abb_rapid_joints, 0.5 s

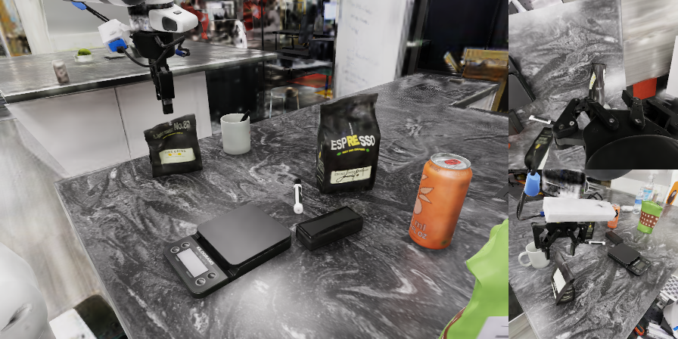R joints 5 -14 24 -123 13 118 46, 442 284 178, 7 16 -99, 41 90 17, 71. Camera 36 -367 388, 65 60 -47, 66 -75 -3
MoveAbsJ [4.8,-13.6,23.6,-123.3,13.0,117.9,46.3], vmax, fine, tool0;
g_MoveTo 70.9;

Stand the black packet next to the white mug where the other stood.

MoveAbsJ [4.5,-13.3,23.2,-120.0,12.9,114.7,46.8], vmax, fine, tool0;
g_MoveTo 71.1;
